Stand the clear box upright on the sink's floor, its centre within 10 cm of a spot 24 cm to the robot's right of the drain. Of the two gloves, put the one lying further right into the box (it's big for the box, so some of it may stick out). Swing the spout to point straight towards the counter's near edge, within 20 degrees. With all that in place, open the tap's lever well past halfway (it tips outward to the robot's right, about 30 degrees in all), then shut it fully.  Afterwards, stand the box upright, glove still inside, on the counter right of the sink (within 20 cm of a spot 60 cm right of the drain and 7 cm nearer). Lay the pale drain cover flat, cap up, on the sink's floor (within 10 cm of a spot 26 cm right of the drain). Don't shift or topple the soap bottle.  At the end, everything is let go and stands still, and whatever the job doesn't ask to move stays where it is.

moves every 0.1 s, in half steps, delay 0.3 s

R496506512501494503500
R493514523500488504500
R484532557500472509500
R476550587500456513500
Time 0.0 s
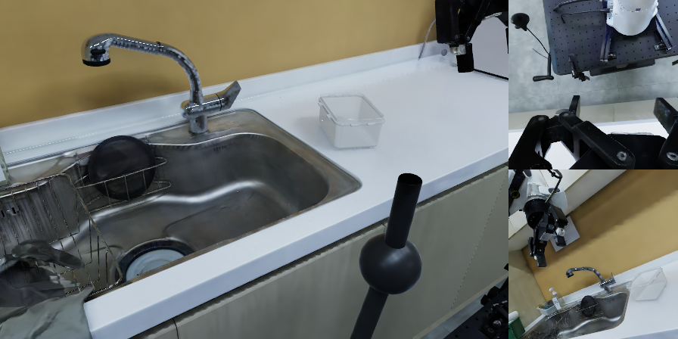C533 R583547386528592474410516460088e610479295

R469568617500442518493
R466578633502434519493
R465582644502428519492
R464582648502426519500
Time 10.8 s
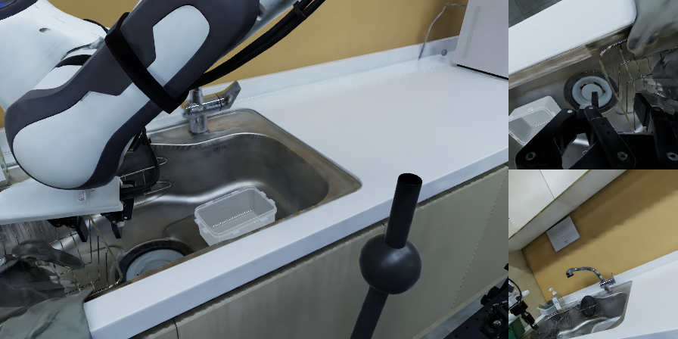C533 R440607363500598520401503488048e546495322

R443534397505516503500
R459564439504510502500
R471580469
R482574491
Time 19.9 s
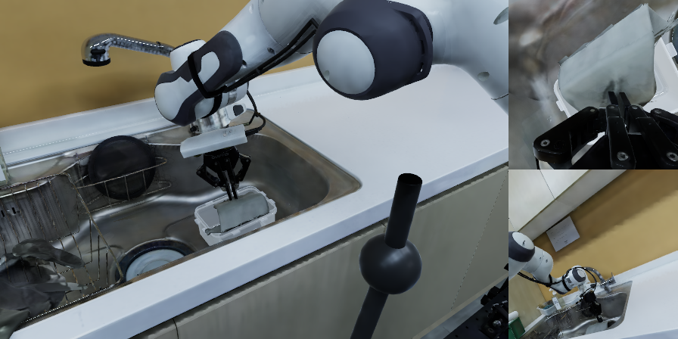C533 R487644439525595484403525495008e539528364

R510548489
R510534489
R509522491
R510518489
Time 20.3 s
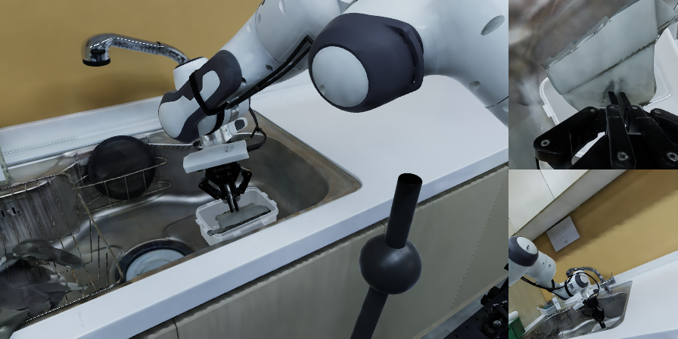C533 R488651439525596485403524494008e538531365

R510518489
R510518489502502501518
R510518489502502501518
R510518489502502501517
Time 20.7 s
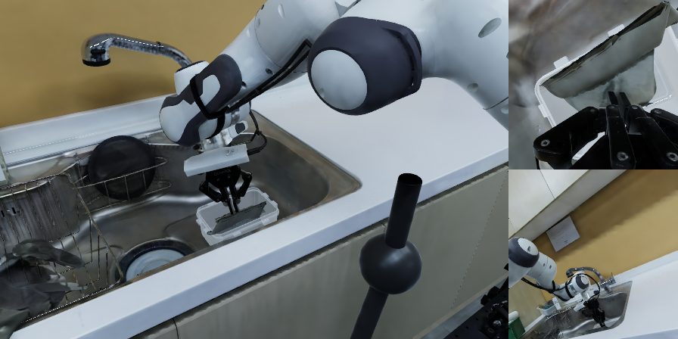C533 R488652439525596485403524494008e538532365

R514514491503502499509
R515512492
R514510494
R516510495
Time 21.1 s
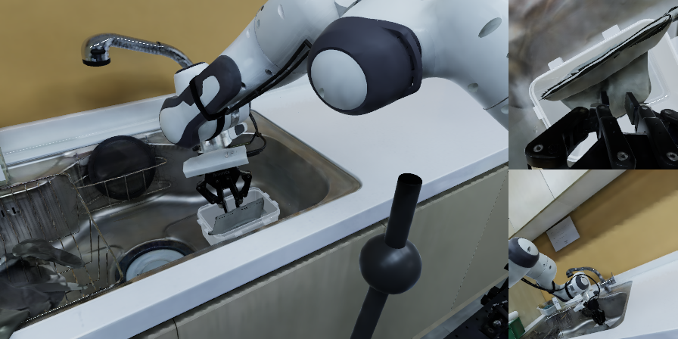C533 R487653438524596485403523494026e538532365

R516510495
R515510497
R515508497
R515508497
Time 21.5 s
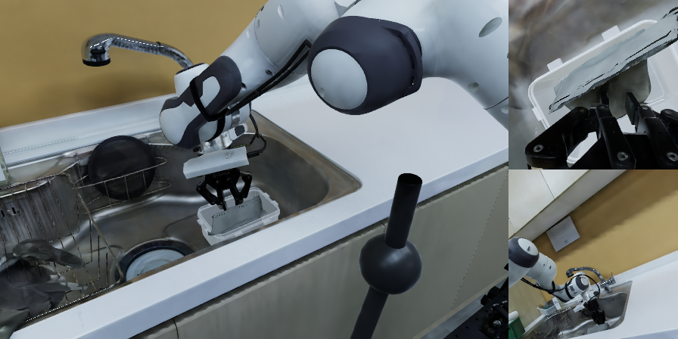C533 R487653438524596485403523494026e538532365

R515508497
R515508497
R515508497
R515508497
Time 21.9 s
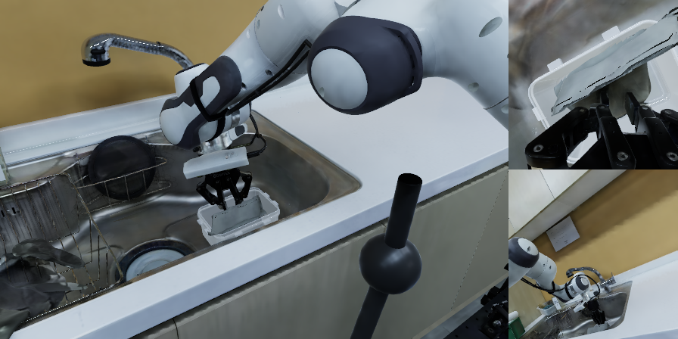C533 R487653438524596485403523494026e538532365

R515508497
R515508497
R515508497
R515508497
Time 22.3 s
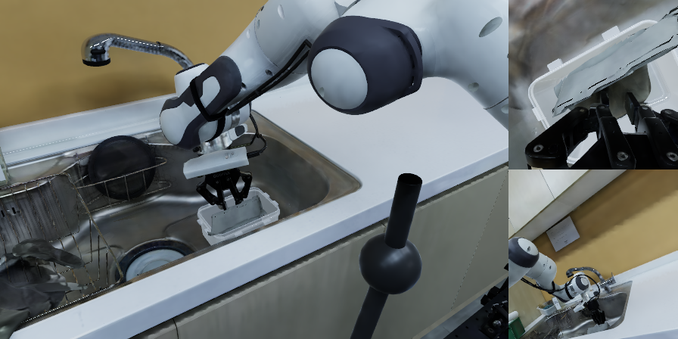C533 R487653438524596485403523494026e538532365

R515508497
R515508497
R512494499
R507482499
R499446506
R490412511
R480374512505508503500
R470346514508514506500
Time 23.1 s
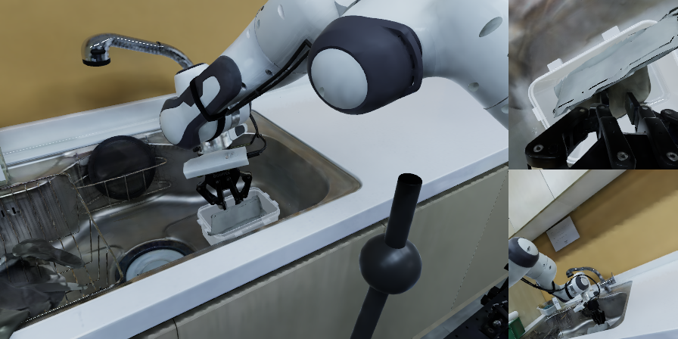C533 R487653438523596485403523494026e539530365

R465326511513526514512
R461318505518534523512
R462316496521542529516
R463320488524546532508
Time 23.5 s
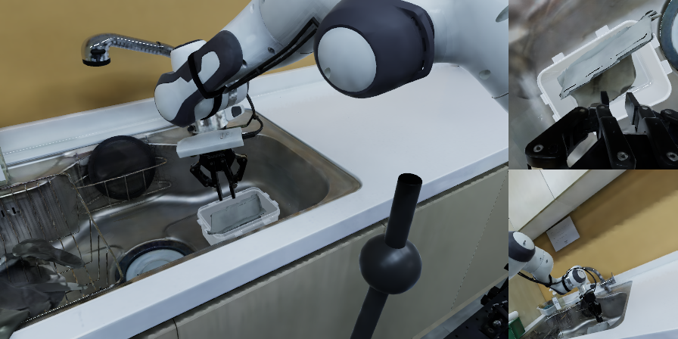C533 R481636442518598488402518500029e541523363

R464324482526548533515
R466326478525548535508
R466328478525548535515
R466330478524548537509
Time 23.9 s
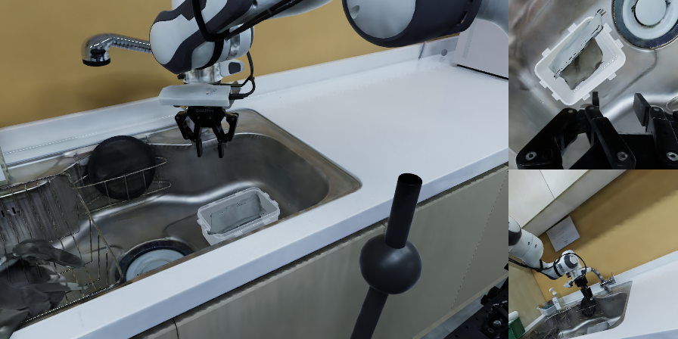C533 R474613445502600497402502519047e546511358

R467330481524548537514
R469332482524546537508
R465338489525546535514
R463344497526546533508
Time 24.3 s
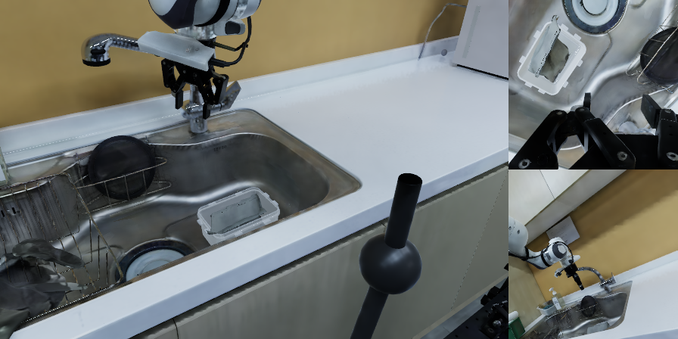C533 R465587446484598512411480540064e553498349

R447364520526546533511
R434384540526544533500
R420416564525542531507
R407436585525538526500
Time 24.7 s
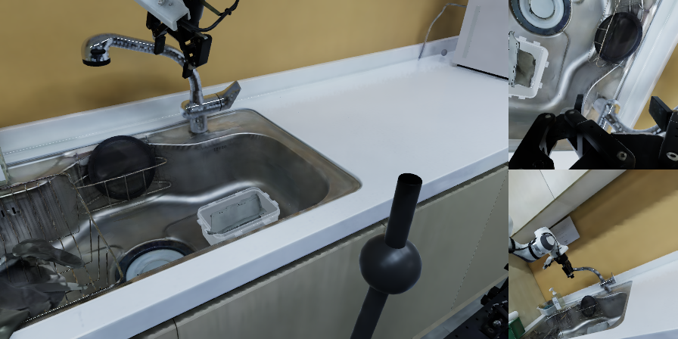C533 R457563446469590530429458556080e558490342

R410480591520528517500
R418516590518520509500
R428548584512512504500
R437560580510508503500
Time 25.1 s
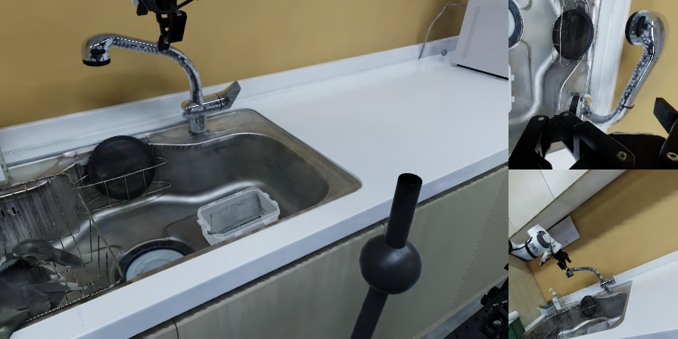C533 R447551453462581544449442564088e555492341

R441556571507504504490
R444548561505502503490
R449534548504500505485
R453522539503500504493
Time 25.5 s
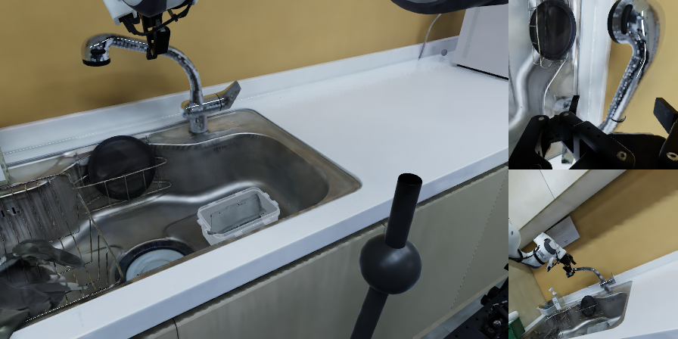C533 R439560464464579550454438564086e546503347

R460504525503500504494
R469492513
R481486497499492502492
R490486484496484498492
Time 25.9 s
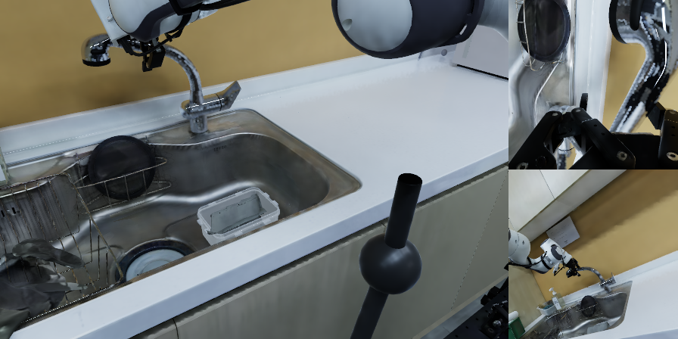C533 R435568471465578551454438563070e541512353

R509488464493466492471
R528488445490450488477
R549492426487436482477
R569504409485430477487
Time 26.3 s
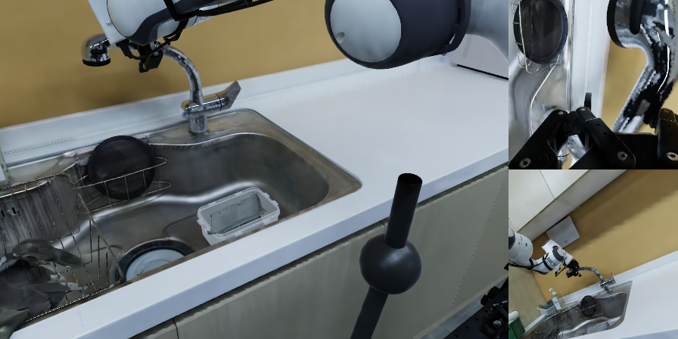C533 R433569472463578551452437562060e541514355

R588512403483426471500
R600516405485422468500
R611516415489420465500
R617516425493420465500
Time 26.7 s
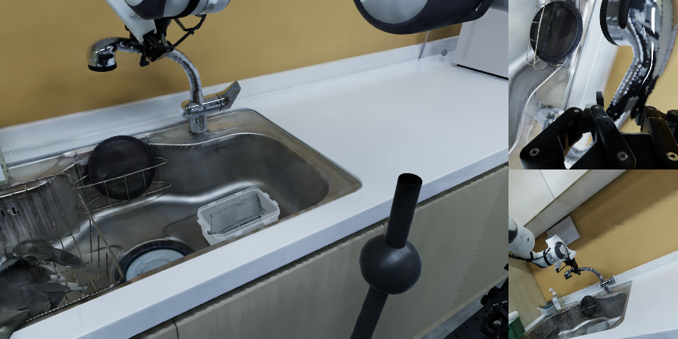C533 R436567467454581537435441548037e547509357

R621514439495422466500
R625514449497424467500
R627514462498424465500
R630514475499426466500
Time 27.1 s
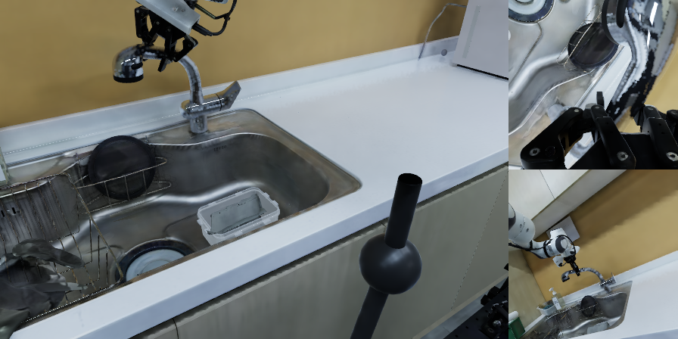C533 R447568459456588517414453521036e555502359

R630514488502426465500
R631514500505426464500
R628512514508424463500
R625512524509424464500
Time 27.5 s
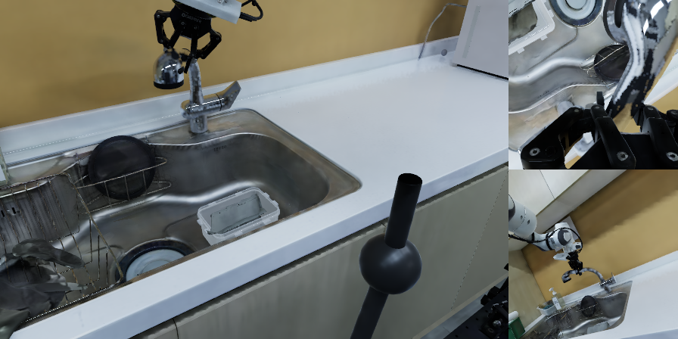C533 R460569455464593503407464488036e560499360

R617512535508424471500
R610510543507426474500
R593510541504440479500
R582510538503452481500
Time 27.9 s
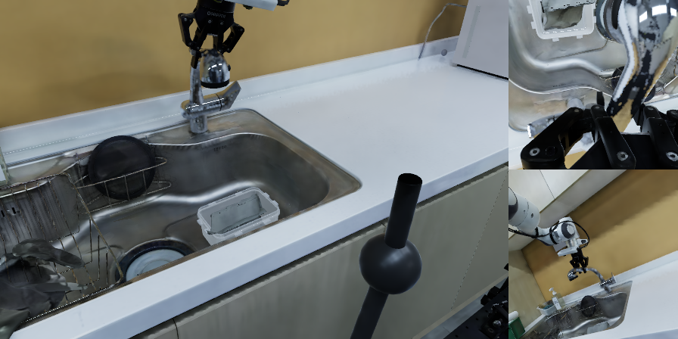C533 R474569457476597496417477449036e563500363

R564512528502468483500
R554512521502480483500
R547512517504488484500
R545512517504492484500
